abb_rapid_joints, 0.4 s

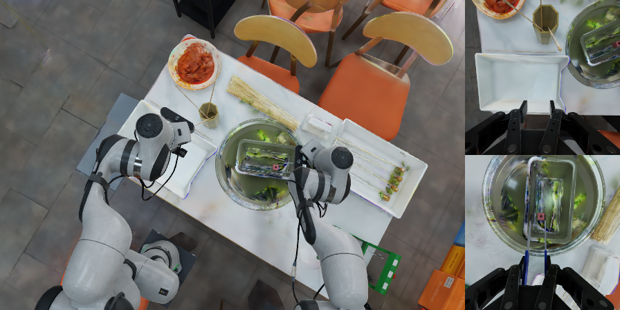R joints 7 30 15 -100 -3 129 -96, 617 -30 134, -3 10 -99, 89 46 2, 41. L joints 6 -21 14 -140 6 119 15, 400 431 279, -1 0 -100, 0 -100 0, 45. Camera 352 144 1475, 12 8 -99, 52 -85 0
T_ROB_R: MoveAbsJ [6.9,30.1,15.0,-99.7,-2.6,128.8,-96.0], vmax, fine, tool0;
T_ROB_R: g_MoveTo 40.7;
T_ROB_L: MoveAbsJ [5.7,-20.9,13.6,-139.9,6.4,118.5,15.2], vmax, fine, tool0;
T_ROB_L: g_MoveTo 45.4;

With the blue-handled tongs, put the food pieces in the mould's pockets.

T_ROB_R: MoveAbsJ [7.8,34.9,15.0,-97.5,-3.7,130.7,-95.3], vmax, fine, tool0;
T_ROB_R: g_MoveTo 40.0;
